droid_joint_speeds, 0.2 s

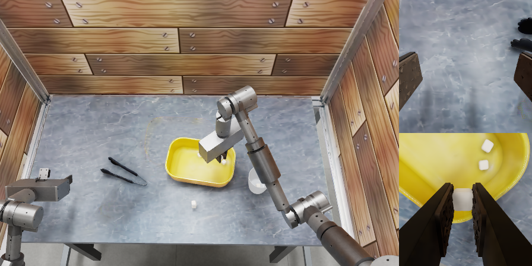R joints 152 -109 -85 -72 10 124 -6, 464 -101 132, -1 -1 -100, 61 -80 0, 14. L joints 93 113 -87 -137 7 94 -11, 373 437 146, 59 -1 -81, 0 -100 1, 78. Camera -34 -44 1188, 49 1 -87, 1 -100 -1

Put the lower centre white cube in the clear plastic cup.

[-0.47, 0.08, 0.26, -0.91, -0.23, 0.51, 0.36, 0.88, 0.00, 0.00, 0.00, 0.00, 0.00, 0.00, 0.00, 0.00]
